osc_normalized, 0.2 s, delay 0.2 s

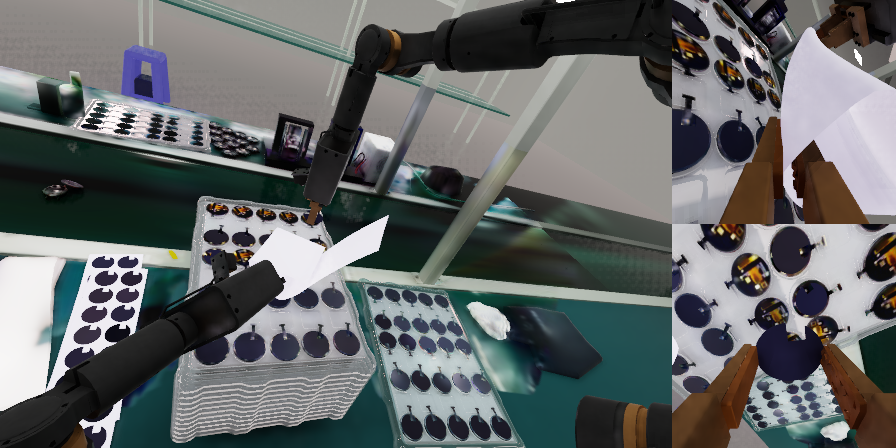R 615 -370 266, 0 1 -100, 66 -75 -1, 35. L 527 -232 235, 41 -89 -21, -42 -39 82, 3. Base. Head -40 41. Camera 261 -26 577, 55 -64 -54, -57 -76 31

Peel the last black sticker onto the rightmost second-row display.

[0.026, -0.093, -0.186, 0.000, 0.007, -0.002, 0.12, 0.000, 0.000, 0.000, 0.000, 0.000, 0.000, 1.00, 0.000, 0.000, 0.000, 0.000, 0.000]
